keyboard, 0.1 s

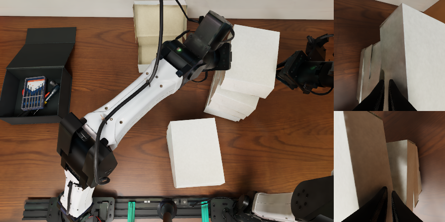R 326 544 310, -33 80 50, 79 53 -32, 3. L 177 545 352, 60 67 44, 80 -53 -29, 3. Camera 790, 3 94 33, 100 -3 0

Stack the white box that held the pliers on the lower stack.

R> s1 x1 L> x1
